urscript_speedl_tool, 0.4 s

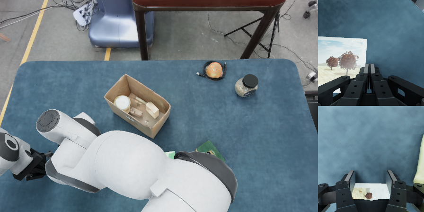R -310 849 181, 0 100 1, 76 1 -65, 46. L -432 843 71, 35 89 -29, -62 -1 -78, 1. Camera 866, 0 92 39, 100 0 0

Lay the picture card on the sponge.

speedl(in_tool([-0.006, 0.000, -0.025, 0.00, 0.00, 0.00]), a=5) # right
rq_move(115) # right
speedl(in_tool([0.010, -0.007, -0.021, 0.00, 0.00, 0.00]), a=5) # left
rq_move(255) # left
